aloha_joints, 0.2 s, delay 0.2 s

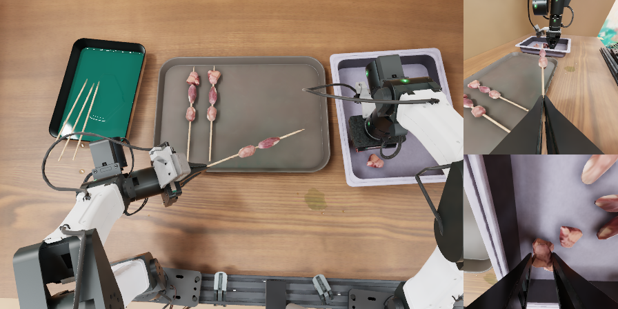R joints 12 112 75 -52 0 -1, 348 -178 42, 1 1 -100, 21 -98 0, 30. L joints 21 78 22 -16 69 71, 236 171 103, 43 -84 -33, -89 -46 0, 3. Camera 32 53 880, 29 7 -95, 11 -99 -4
[0.366, 1.363, 0.385, -0.288, 1.202, 1.248, 0.03, 0.207, 1.955, 1.314, -0.915, 0.006, -0.009, 0.32]

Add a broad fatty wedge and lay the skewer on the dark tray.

[0.366, 1.363, 0.385, -0.288, 1.202, 1.248, 0.00, 0.222, 1.897, 1.428, -1.043, 0.005, -0.328, 0.28]
